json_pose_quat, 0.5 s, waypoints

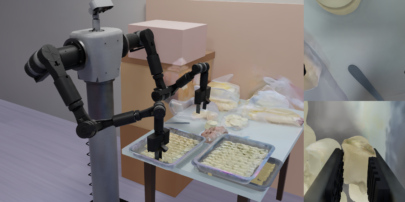R 501 -130 40, 0 -1 -100, -6 -100 1, 17. L 473 420 122, -3 -1 -100, -3 -100 1, 80. Camera 1325 -1425 912, -52 78 -34, 83 56 0
{"right": {"position": [0.501, -0.130, 0.040], "rotation": [0.004, 1.000, -0.031, 0.000], "gripper": 0.017}, "left": {"position": [0.473, 0.420, 0.122], "rotation": [0.005, 1.000, -0.013, -0.017], "gripper": 0.080}}

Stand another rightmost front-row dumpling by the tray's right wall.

{"right": {"position": [0.500, -0.136, 0.037], "rotation": [0.002, 1.000, -0.029, -0.003], "gripper": 0.014}}
